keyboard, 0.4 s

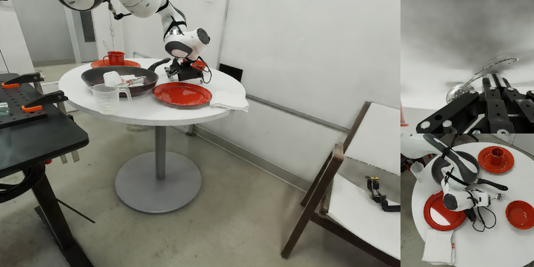R -131 325 1082, -45 69 57, -78 1 -63, 4. Camera 340, 6 53 85, 99 -11 0

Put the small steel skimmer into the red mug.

> d9 r1 s5 e6
